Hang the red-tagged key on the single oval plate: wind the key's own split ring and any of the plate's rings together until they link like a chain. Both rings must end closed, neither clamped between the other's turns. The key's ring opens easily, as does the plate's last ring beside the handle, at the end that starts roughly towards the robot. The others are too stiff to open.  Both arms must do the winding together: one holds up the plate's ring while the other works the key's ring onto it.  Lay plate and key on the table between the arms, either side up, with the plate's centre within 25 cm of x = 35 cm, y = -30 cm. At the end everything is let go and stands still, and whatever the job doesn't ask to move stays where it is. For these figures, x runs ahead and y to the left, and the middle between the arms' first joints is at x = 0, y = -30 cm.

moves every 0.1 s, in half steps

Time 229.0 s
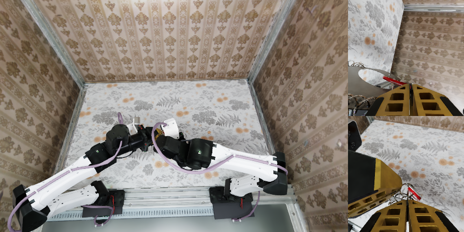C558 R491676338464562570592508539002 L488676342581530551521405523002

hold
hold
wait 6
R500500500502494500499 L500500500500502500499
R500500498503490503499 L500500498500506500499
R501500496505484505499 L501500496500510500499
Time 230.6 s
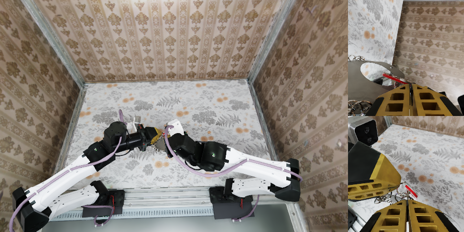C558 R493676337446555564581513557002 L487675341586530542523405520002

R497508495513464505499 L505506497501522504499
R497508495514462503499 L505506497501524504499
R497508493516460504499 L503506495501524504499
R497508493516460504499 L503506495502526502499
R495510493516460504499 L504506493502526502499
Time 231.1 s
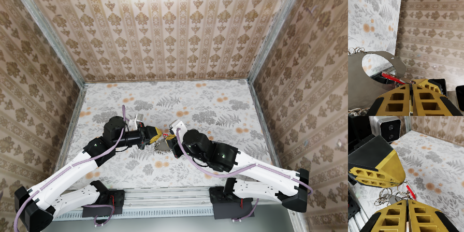C558 R494676336430546554565512575002 L488675340590531531527405517002

R495512493516460502499 L504506493499526504499
R495512493514462501499 L504506493499526504499
R494512492514462501499 L504506491500526502499
R494512490512466501499 L503506488500524502499
R494512490512468501499 L503506488500524502499
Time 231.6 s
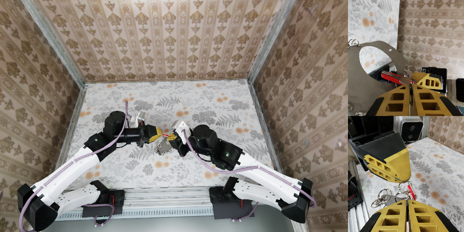C558 R494676336418540542548507587002 L488675340592532521530405513002

R494512490510472500499 L503506488500522502499
R494510492508474500499 L503506488500520500499
R494512492504482499499 L502506490498516500499
R495510495502488498499 L502506490496512499499
R495512497500492498499 L504508493496510501499
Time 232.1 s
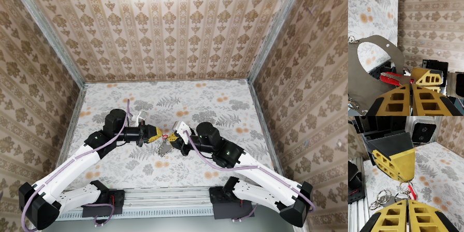C558 R494676336414537535539503592002 L488675339594532515531405509002

R496512499 L503508495496508501499
R496512499 L503508497496506501499
R496510501 L501506496
R496506501 L500504498
R496504501
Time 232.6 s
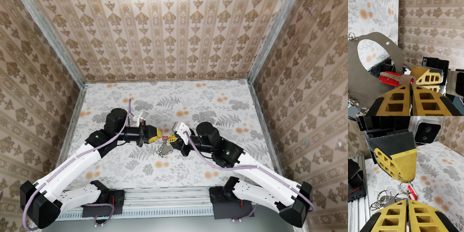C558 R494677335413538533537503593002 L488676339594532512531406510002

R497504503
R498502502
hold
hold
hold
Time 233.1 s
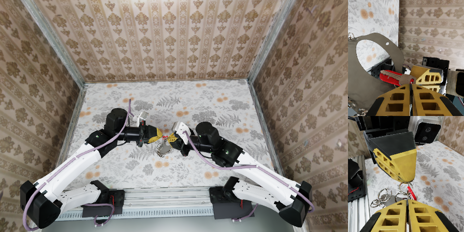C558 R494677336413538533537503593002 L488676339594533512532406510002

hold
hold
hold
hold
hold
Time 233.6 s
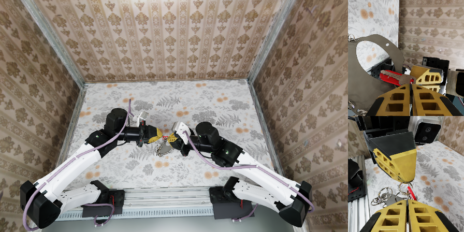C558 R494677336413538533537503593002 L488676339594533512532406510002

hold
hold
hold
hold
hold
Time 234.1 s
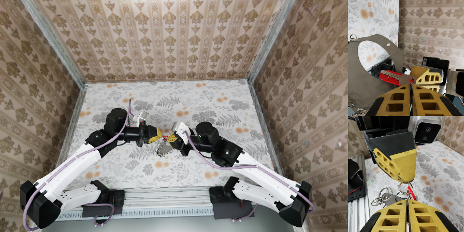C558 R494677336413538533537503593002 L488676339594533512532406510002

hold
hold
hold
hold
hold
hold
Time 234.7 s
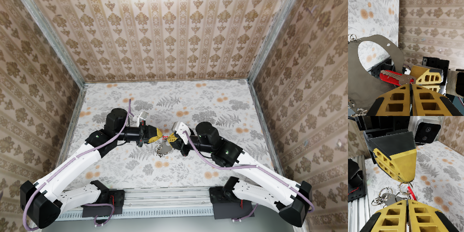C558 R494677336413538533537503593002 L488676339594533512532406510001

hold
hold
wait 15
R500500498502496500499 L498500500500502500500
R501498496503492503499 L498502498500504502500
R501500494505486503499 L499502496502508502500
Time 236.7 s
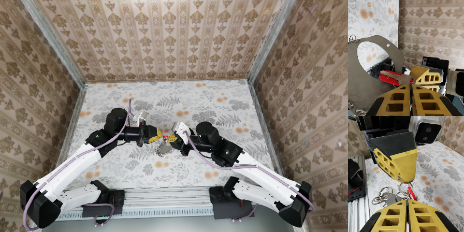C558 R494677336413538533536503593002 L488676339594532511531406510001

R501500494507480506499 L499502494502510502500
R500496492508476508499 L498498491503514503500
R499496487510472508499 L497498487503516505500
R497498485512468509499 L495500485503520505500
R496500483513466507499 L496504483501520506500
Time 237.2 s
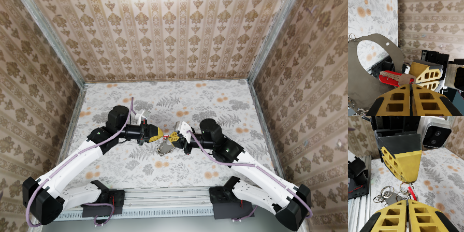C558 R495677336408532524525500597002 L489675339594533506532406506001

R496502483513464507499 L494506480501522506500
R496502481513462507499 L495506478500522508500
R496502481515460507499 L493506478501524506500
R499502479515460505499 L493506476501524506500
R499502479515460505499 L492508474499524506500
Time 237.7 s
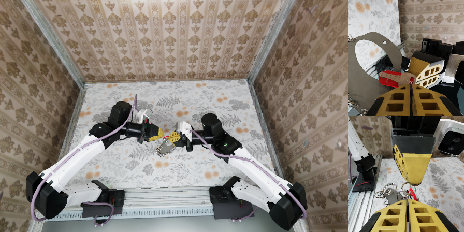C558 R494678335404528508507494600002 L490676338593535497535407500001

R499500477515460505499 L494506472499524506500
R499498479515462505499 L492502474499524504500
R498494481516464504499 L492498474499524504500
R500490482516468504499 L492496474500522502500
R500490480512470503499 L494496472498522502500
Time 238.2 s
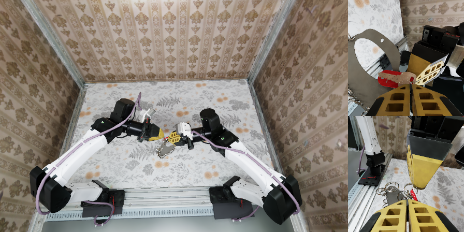C558 R494678335403525494490484598002 L490676337592538490538408494001

R502494480508472502499 L492500472496520501500
R504496482504476499499 L492504472495518503500
R504496484502482498499 L492504474494514501500
R504496484500488500499 L491502475492512500500
R505496487498490500499 L491502475489510502500
